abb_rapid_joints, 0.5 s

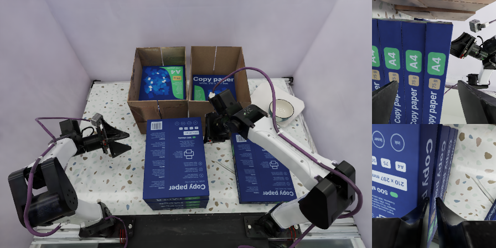R joints 34 88 78 -49 -7 30, 276 -67 177, 35 39 -85, 17 -92 -35, 12. L joints 23 87 46 -31 78 -19, 278 237 168, 44 -88 -20, 9 -17 98, 87. Camera -80 -1 851, 54 1 -84, 0 -100 -2
T_ROB_R: MoveAbsJ [34.0,88.0,78.3,-49.3,-7.0,30.1], vmax, fine, tool0;
T_ROB_R: g_MoveTo 12.4;
T_ROB_L: MoveAbsJ [23.4,86.9,46.5,-31.4,78.2,-18.7], vmax, fine, tool0;
T_ROB_L: g_MoveTo 87.0;

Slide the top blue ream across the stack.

T_ROB_R: MoveAbsJ [40.2,92.5,80.9,-37.4,-10.6,35.8], vmax, fine, tool0;
T_ROB_R: g_MoveTo 14.0;
T_ROB_L: MoveAbsJ [23.4,86.9,46.5,-31.4,77.9,-18.7], vmax, fine, tool0;
T_ROB_L: g_MoveTo 86.6;
